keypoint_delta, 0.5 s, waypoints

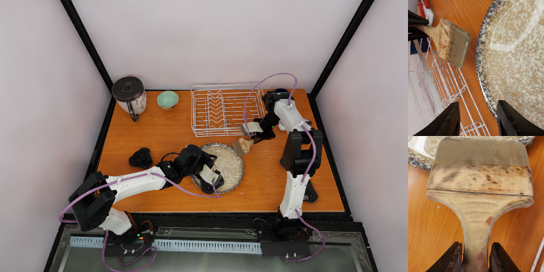R 213 859 526, -32 94 -12, -28 3 96, 18. L 19 834 412, 65 58 50, -40 81 -42, 28. Camera 967, -2 84 54, 100 2 0

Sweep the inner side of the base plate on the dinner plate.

R500500500495500518505499482 L530493509409566421432588484
